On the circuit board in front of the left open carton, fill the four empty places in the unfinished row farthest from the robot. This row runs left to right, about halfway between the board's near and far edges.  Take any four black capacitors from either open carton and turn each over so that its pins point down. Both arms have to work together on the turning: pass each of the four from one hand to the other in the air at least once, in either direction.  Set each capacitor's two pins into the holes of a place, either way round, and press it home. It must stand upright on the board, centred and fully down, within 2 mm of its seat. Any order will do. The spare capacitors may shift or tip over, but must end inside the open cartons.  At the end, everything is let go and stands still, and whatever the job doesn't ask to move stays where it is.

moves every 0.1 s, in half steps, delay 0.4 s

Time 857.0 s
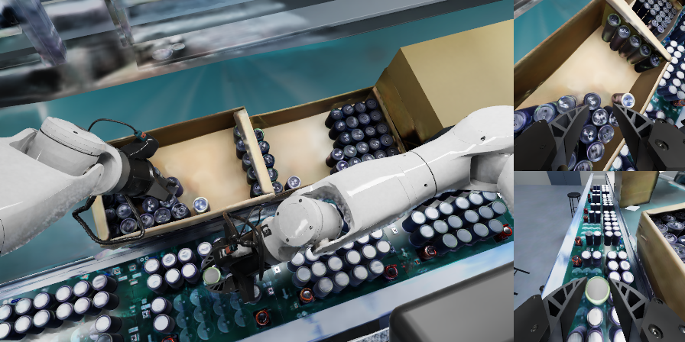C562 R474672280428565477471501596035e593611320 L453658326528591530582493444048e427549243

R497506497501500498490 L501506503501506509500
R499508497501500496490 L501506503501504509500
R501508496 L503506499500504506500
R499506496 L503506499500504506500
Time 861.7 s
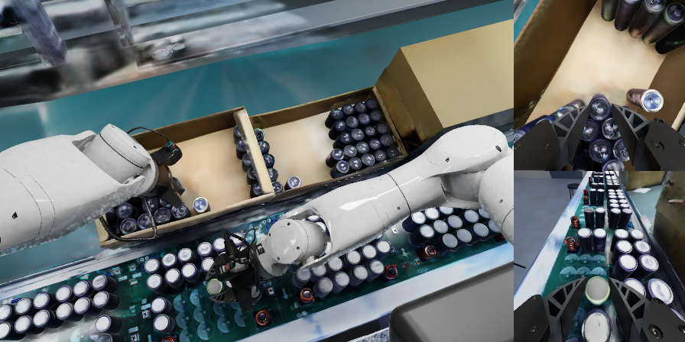C562 R473694279430567477469501595035e587619316 L452668330509594532574515435043e430550253

R501508503 L498506506
R501508503 L496506505
R501508503 L497506503
R501508503 L497502503
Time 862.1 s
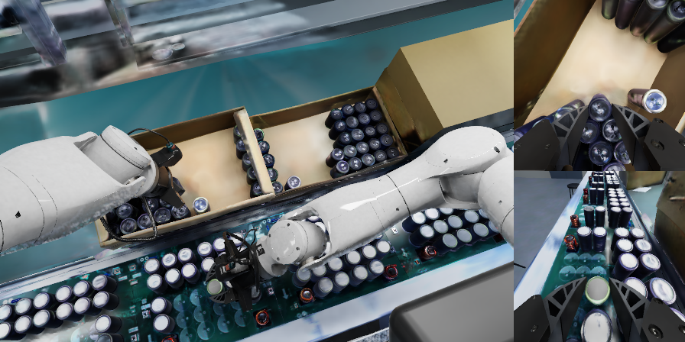C562 R473695279430567477469501595035e587619316 L452669330509594532574515435043e430551254

R504508501
R504508501 L499498504
R504508501
R504508501
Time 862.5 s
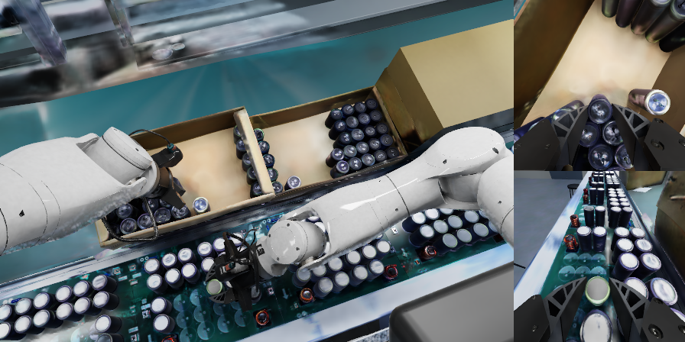C562 R473696279429567476469501595035e587619316 L452670330509594532574515435043e430552255

R504508501
R504508501
R504508501
R504508501
R504508501501500498514 L498500499500500500460
R504508501501500498512 L500500500500500500460
R504508501501500498510 L500500500500498500466
L500500500500498500466
L501500498500500500466
hold
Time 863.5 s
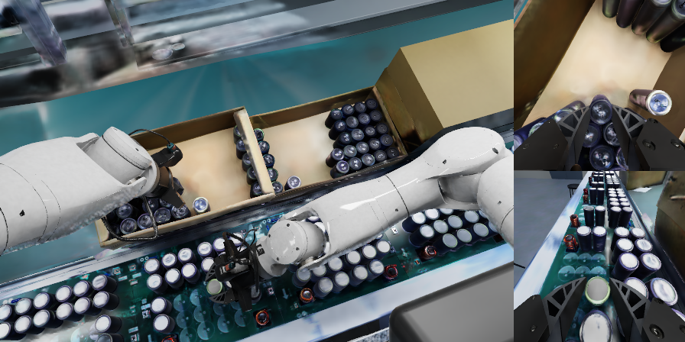C562 R473696279429567477469500595036e587620316 L452670331509594532574516435035e430552255

R502450501491504507500 L502472494
R506400502482508515500 L503444491
R503376510481510519506 L503426492
R504380508481510519506 L503426492
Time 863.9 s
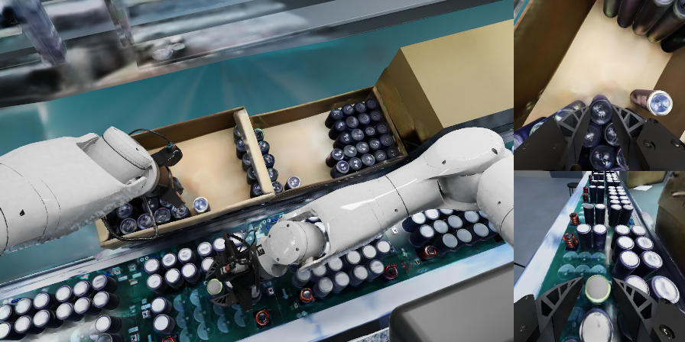C562 R473697279430567477469500595046e588619316 L452670331508594533574516435035e430551254

R504390508477510522500 L503430491502500494490
R502398511475510523500 L503434486504498489490
R501422515472512524500 L500446481507498481490
R499440515472512524500 L504456478507498475490
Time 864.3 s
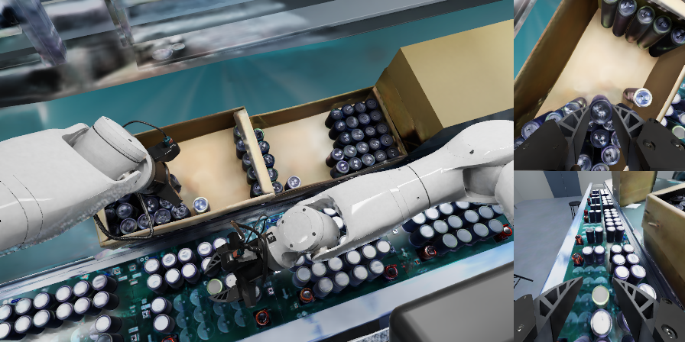C562 R474679279423558473473509596050e596616317 L453660328508594532574515435035e430547249

R501460515473514522500 L501466475508496471490
R498462518472514524500 L502468475509496469490
R498470518470512523500 L503474473508496467490
R496474522471512522500 L502474475510496467490
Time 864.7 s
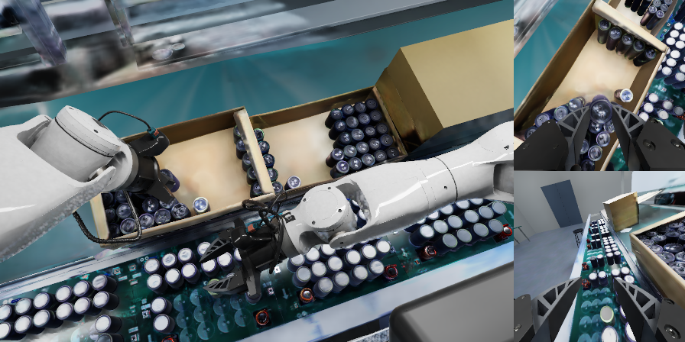C562 R474660280412538470478524595051e605615316 L454649324519592533576508435035e428544237

R497476520471512522500 L499476474510494467490
R497476520472514524500 L500474477510496465490
R497476520473514522500 L500472477510496465490
R496474518471512522500 L500474477510494465490
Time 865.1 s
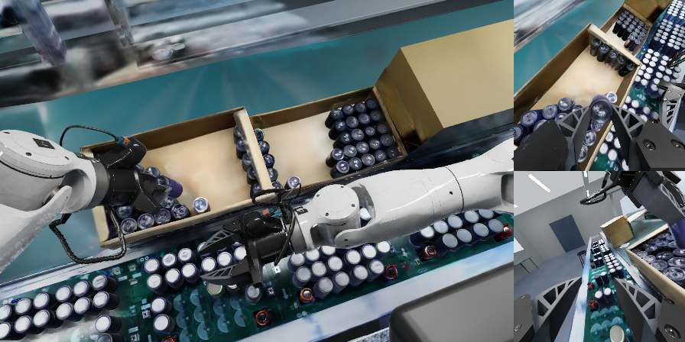C562 R474653282406518472480537591051e610618312 L455644319536585537577495436035e423549225

R496472518472512524500 L501472479510496465490e501530460
R496474518472512524500 L499470478510496467490
R496474518470512523500 L497472478510496467490
R495474520472512524500 L497476473507496469490
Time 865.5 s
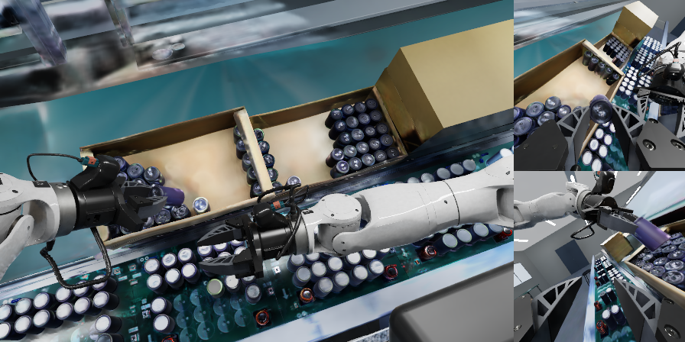C562 R473647286402494480480554582051e611624307 L456639312557570543575478437035e421560211

R495474520472512524500 L497480471507496469490
R495472520471512522500 L497480471506496470490
R495470520471512522500 L497480471504496470490
R495470520472514524500 L497478471504498472490
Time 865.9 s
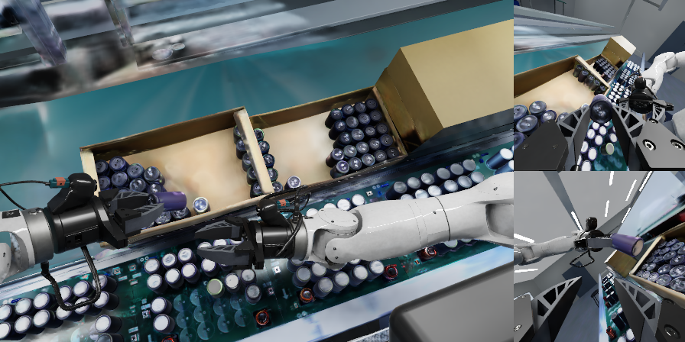C562 R472641290404473491475566571051e609631301 L458634306572550548568463436035e421563206

R497470520472514524500 L499480474505498474490
R497468520470512523500 L501478475507496475490
R496466524472512524500 L501478473505496474490
R494466523472512524500 L499478472505498474490
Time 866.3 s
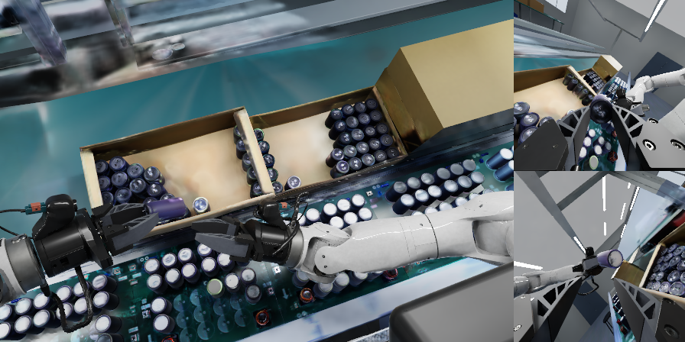C562 R472635293410458507469575558051e606637295 L458629300580530551559451436035e422562205

R497480514482508515500 L496488486503498484490
R500494506496504505500
R502500507
R501498504
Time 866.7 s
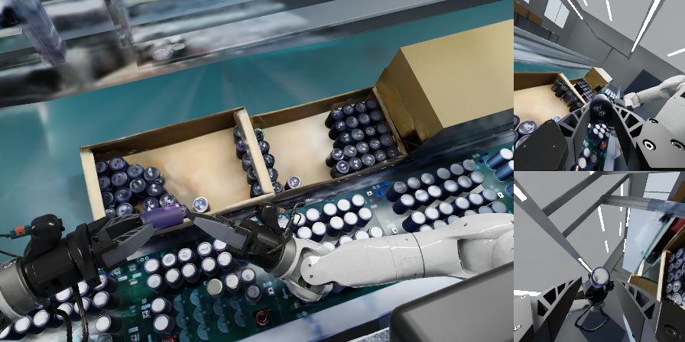C562 R471629297418447522461580546051e601643289 L459625295583514553551444434035e422562204

R501498503
hold
hold
hold
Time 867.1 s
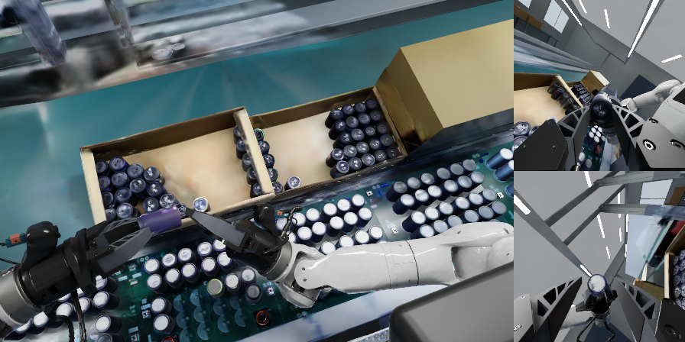C562 R471627298422444529458580542051e599645285 L458623293584508554548442434035e422563204

hold
R489492502
R480486503
R480486501
R482492498
R480494497
R479494493
R479494488
R486498491499498497460
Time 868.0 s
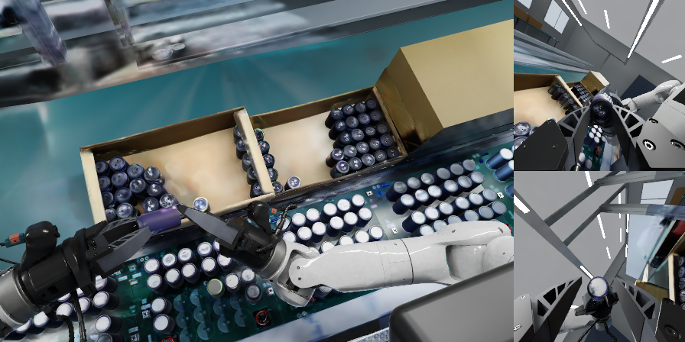C562 R468625299423444529457580542051e596645286 L458623293584507554548442434035e422563204

R495500496498498499460
R499500497500498500463
R499500497500500500466
R499500497500500500466
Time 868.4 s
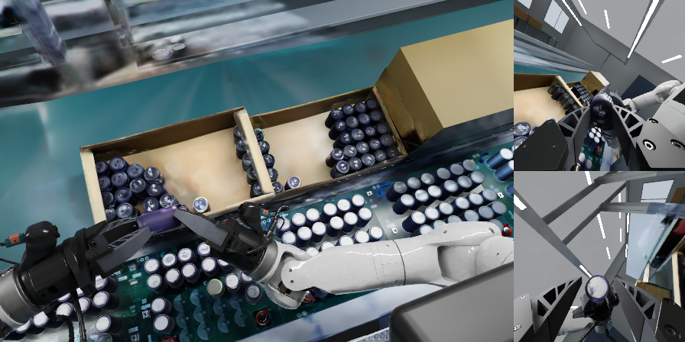C562 R464624298423444529458580542044e592645286 L458623293584507554548442434035e422563204

R499500497500500500466
L500500500499500502518
L500500500499500502518
L501500498500500500516
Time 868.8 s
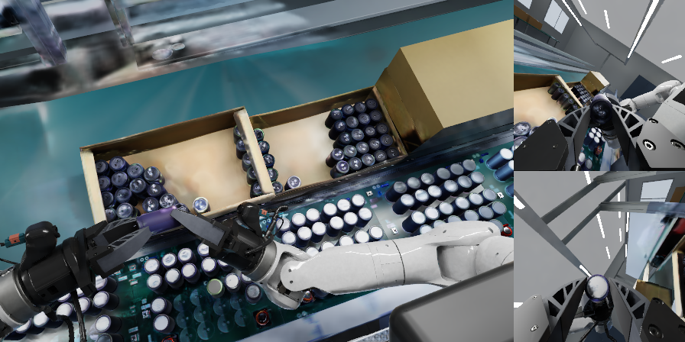C562 R464624297422444529458580542035e592645286 L458623293584507554548442434035e422563204

L503500499
hold
hold
hold
R511504506 L491498495
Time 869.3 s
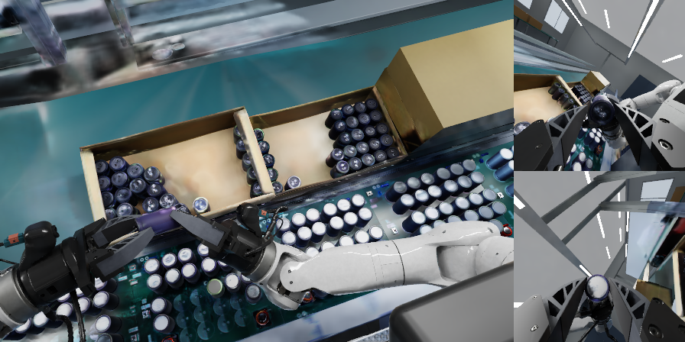C562 R463624297422444529458580542035e592645286 L458623293584508554548442434052e422563204

R521506512 L480496491
R519514507509496493490 L471500492497498503500
R511518498515492486490 L472502496494496506500
R505522493519492483490 L479510505488492509500
R501522490521492482490 L483516513485488512500
R500522487523490483490 L491518514485490514500
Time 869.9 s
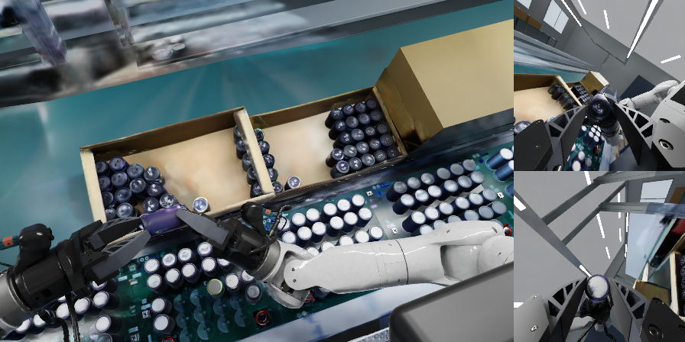C562 R466625298422445528458580543035e594645287 L456622292584507554548442434052e422562204

R500522489523490483490 L491520514485490514500
R500524489521490482490 L495520515485490512500
R500522487521490482490 L497520516485490512500
R498522487521492482490 L497518516485490512500
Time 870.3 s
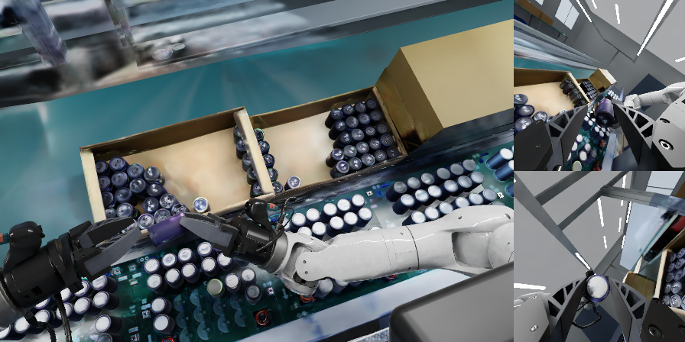C562 R466630296414452516465578552035e599641293 L452625294579518558556440443052e423558204

R498522489521492482490 L497518516485490512500
R498522489521490482490 L498520516485490512500e507488498
R500522489521490482490 L498520516485490512500e505490498
R498522489523490483490 L498514518487492512500
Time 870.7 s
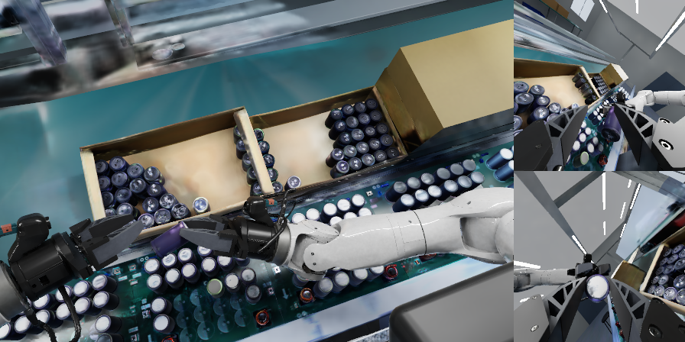C562 R466635293408462503472574562035e602636298 L451629297572531562565440454052e425553204

R498522487523490483490 L498514518487492512500
R500522489521492482490 L498516518487490512500
R500522489521492482490 L498518516485490512500
R498522489521490482490 L499520515486490510500
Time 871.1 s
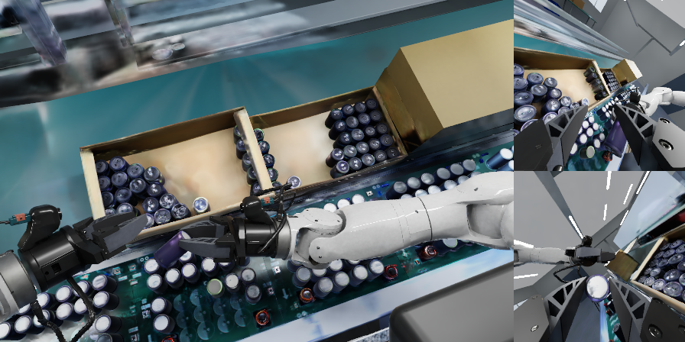C562 R465640290403475491477567571035e603631303 L450634301564544563574441466052e426550205

R498520489521490482490 L498520516486490510500
R500520489521490482490 L498520516485492512495
R500522487521490482490 L500518517485492512495
R498522489523492483490 L501520515485490512500
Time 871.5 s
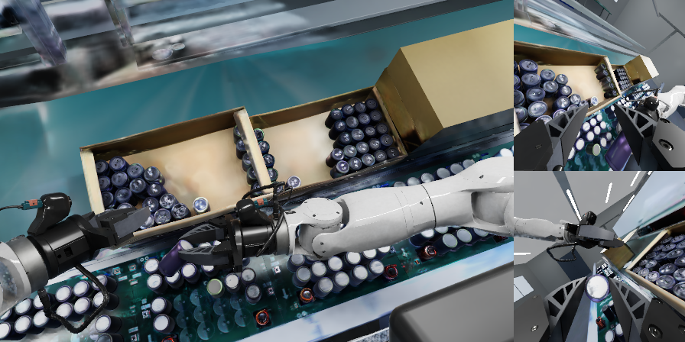C562 R464646288402491482480557579035e603627308 L449638305554556562581446478052e427548206

R496520486523492483490 L501520515486490510500
R497518484521490484490 L500520517486492510500
R498520487521490484490 L500520517486492510500
R498522489521490482490 L503520516486490510500
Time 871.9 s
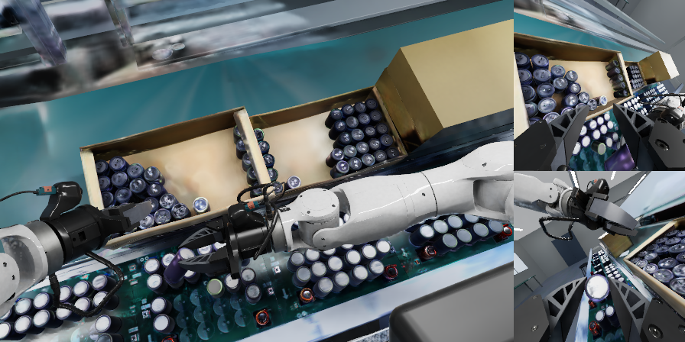C562 R464651285403508476482547586035e602622312 L448642309544567559587451491048e426548208

R496520486521490482490 L503522516485490512500
R496518486521490482490 L503522516485492512500e497496539
R497520484521490484490 L503524516486492510500e498492546
R496520486521490484490 L500526513483490511500
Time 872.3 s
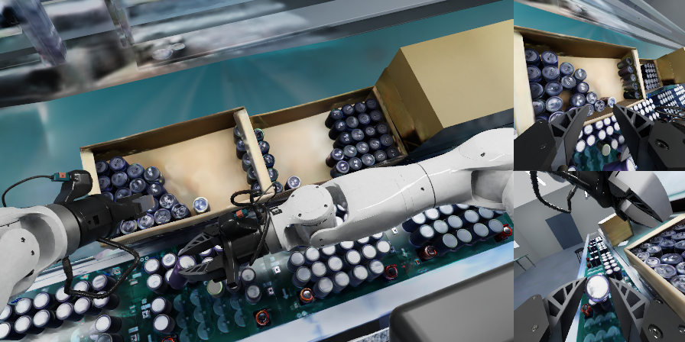C562 R464657283407524472481535592035e598618315 L447646312534576555591458502048e425549211

R498522487521490484490 L497526514483490511500
R496518488520490486490 L497524514485492512500
R498518489518492485490 L495524513485492512500
R498512493512496491490 L497516508491494507500
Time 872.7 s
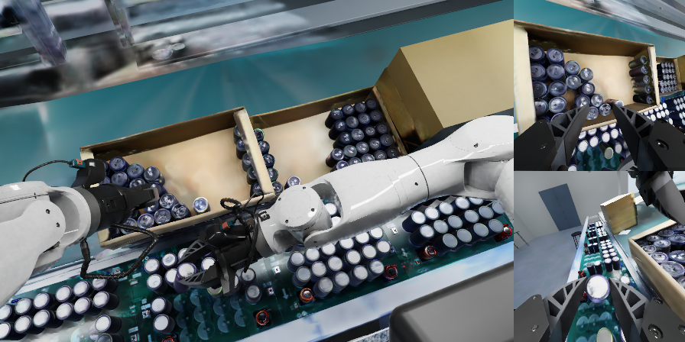C562 R463662280414541471479523595035e593614318 L446649316523584549593467513048e424548219

R498510495509496493490 L497514508491496507500
R500516494512494490490 L497516509489494507500
R498514495512494490490 L497514514491494507500
R498514495510496491490 L497514509491494507500
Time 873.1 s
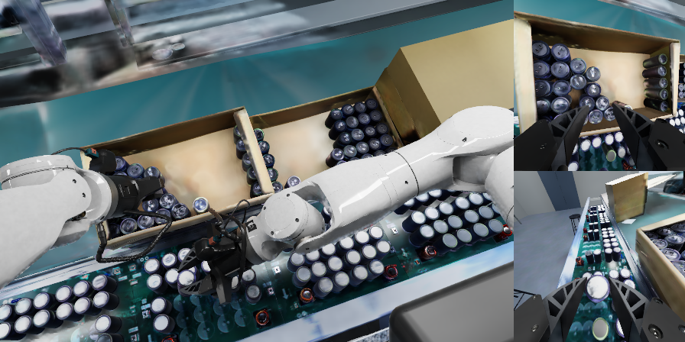C562 R463666278420553472476513596035e587611320 L446653319513590542594475522048e426545229

R499512497509498493490 L497512509491496507500
R499512497508496494490 L497512509493496508500
R499512497506496494490 L497512509494496506500
R500508500506498496490 L500508506495498502500
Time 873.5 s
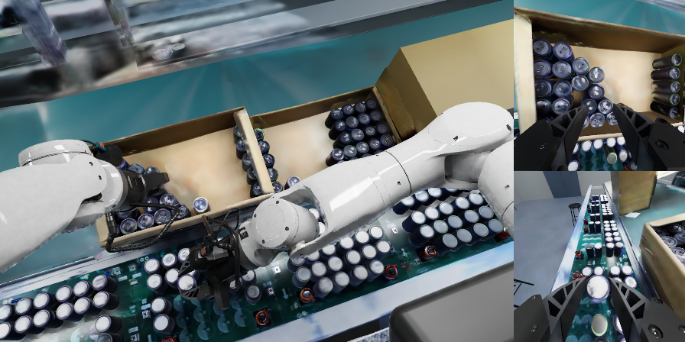C562 R463670277425561474473508596035e583610321 L445656321507593536594481528048e428543237

R500504500 L498506506497498503500
R500506500503498497490 L498508506496496505500
R501506498 L498508506496496505500
R500506500503500497490 L498506506495498502500
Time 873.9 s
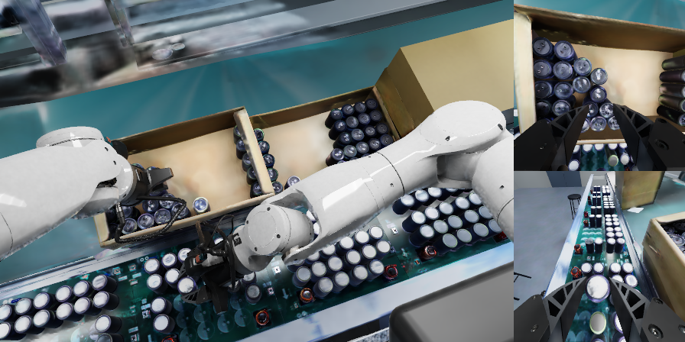C562 R463672276428565476471504596035e579609321 L445658322502595532594487532048e431542243

R500508500503500497490 L498506506495498502500
R500506500503498497490 L498506506497498503500
R502506501 L501506504497498503500
R500504500 L498504506497498503500
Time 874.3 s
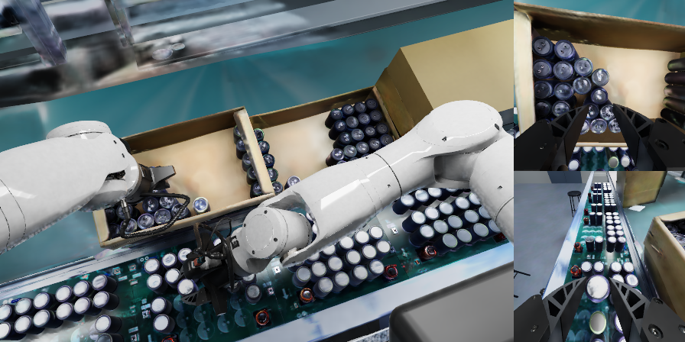C562 R463673276429567476470502595035e578609321 L445659323499596529593490534048e432542247

R500506500 L498504506497498503500e495512507
R500506500503500499490 L498506506497496503500e493516508
R500506500 L501508504
R501506498 L500506506497498503500
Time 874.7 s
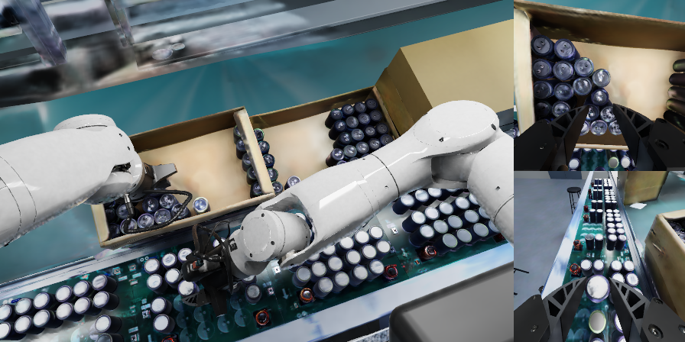C562 R463674275431568477470501595035e577609320 L445660324497596526593493536048e433542250

R502508501 L498506506496498505500
R500506500 L500506506497498503500
R500506500 L499506504e494514506
L499502504e491514501
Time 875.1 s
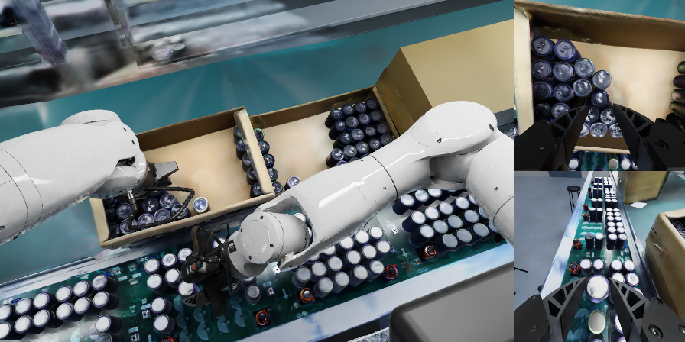C562 R462675275431569478469500595035e576609320 L444661325495597524592495538048e433543251

hold
hold
hold
R500510500 L497504501499496502493
